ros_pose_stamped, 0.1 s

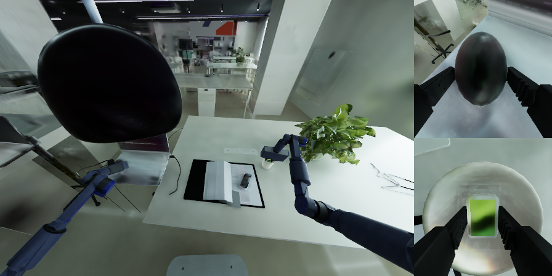R 738 -476 67, 24 -8 -97, -32 -95 0, 30. L 631 549 159, 67 32 -67, 43 -90 0, 61. Base. Camera 175 1 755, 78 -2 -63, -2 -100 0
right_pose: {position: {x: 0.7380, y: -0.4758, z: 0.0666}, orientation: {x: 0.979, y: -0.161, z: 0.126, w: 0.019}}
right_gripper: {position: 0.0303}
left_pose: {position: {x: 0.6307, y: 0.5488, z: 0.1588}, orientation: {x: -0.891, y: -0.200, z: -0.396, w: 0.091}}
left_gripper: {position: 0.0615}
base: {forward: 0.0000, left: 0.0000, turn_left: 0.000}

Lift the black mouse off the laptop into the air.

right_pose: {position: {x: 0.7379, y: -0.4758, z: 0.0667}, orientation: {x: 0.979, y: -0.160, z: 0.126, w: 0.019}}
right_gripper: {position: 0.0456}
left_pose: {position: {x: 0.6290, y: 0.5487, z: 0.1614}, orientation: {x: -0.892, y: -0.203, z: -0.393, w: 0.091}}
left_gripper: {position: 0.0206}
